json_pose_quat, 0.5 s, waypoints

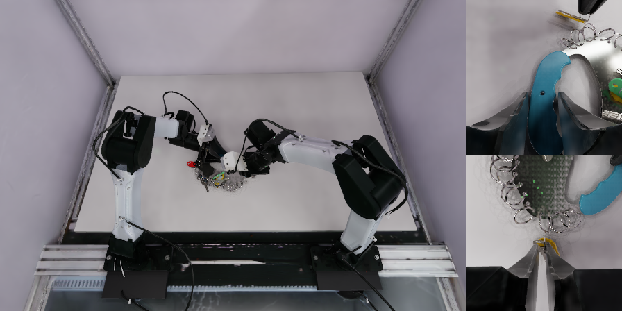R 276 -39 44, 3 48 -88, 96 24 16, 3. L 354 62 20, -20 -95 -22, -98 19 5, 28. Camera -115 -1 853, 49 3 -87, 0 -100 -3
{"right": {"position": [0.276, -0.039, 0.044], "rotation": [0.138, -0.582, -0.775, -0.206], "gripper": 0.003}, "left": {"position": [0.354, 0.062, 0.020], "rotation": [0.493, 0.510, -0.593, 0.380], "gripper": 0.028}}

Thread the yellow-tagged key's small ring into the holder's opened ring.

{"right": {"position": [0.278, -0.040, 0.042], "rotation": [0.120, -0.589, -0.770, -0.213], "gripper": 0.000}, "left": {"position": [0.362, 0.074, 0.011], "rotation": [0.458, 0.531, -0.606, 0.376], "gripper": 0.000}}
